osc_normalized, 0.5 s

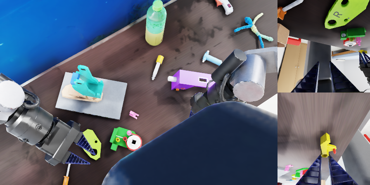R 170 -216 31, -5 37 -93, -99 -12 0, 18. L 246 102 110, -65 -34 -68, 50 -86 -5, 27. Camera 136 6 878, 25 -15 -96, -52 -85 0

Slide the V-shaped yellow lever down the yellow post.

[0.020, 0.032, 0.118, -0.045, -0.133, 0.086, 1.00, 0.050, -0.299, 0.234, -0.057, 0.037, 0.220, 0.47]
